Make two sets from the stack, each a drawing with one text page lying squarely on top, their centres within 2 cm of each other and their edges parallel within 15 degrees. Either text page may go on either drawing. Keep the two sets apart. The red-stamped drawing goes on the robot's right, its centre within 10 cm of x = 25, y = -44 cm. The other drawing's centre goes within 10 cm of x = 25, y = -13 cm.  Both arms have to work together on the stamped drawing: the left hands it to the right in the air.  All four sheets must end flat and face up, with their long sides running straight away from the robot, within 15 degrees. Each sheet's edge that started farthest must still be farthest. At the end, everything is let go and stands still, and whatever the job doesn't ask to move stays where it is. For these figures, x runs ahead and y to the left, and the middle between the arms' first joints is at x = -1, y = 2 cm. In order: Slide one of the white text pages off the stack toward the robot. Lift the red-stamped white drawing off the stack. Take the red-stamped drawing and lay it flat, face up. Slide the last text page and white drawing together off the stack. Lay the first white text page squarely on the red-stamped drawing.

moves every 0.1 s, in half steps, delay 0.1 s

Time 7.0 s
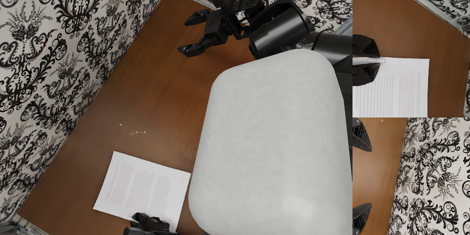C575 R501668360422560517524504597092e598655293 L464718216439578516525500597008e550632145

L505462531506502498500
L511472559509504496500
L508484549508504497500
L509492553512504496500
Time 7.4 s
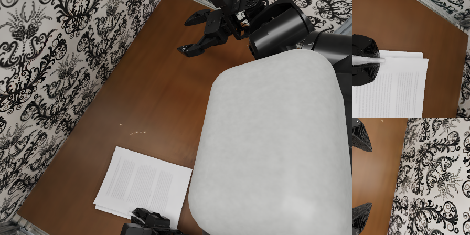C575 R501668360422560517524504597092e598655293 L465712222441578519526496596008e550633145

L514500564517506493500
L516502577520508493500e480522510
L515502575520510493500e476522508
L516502577521510492500
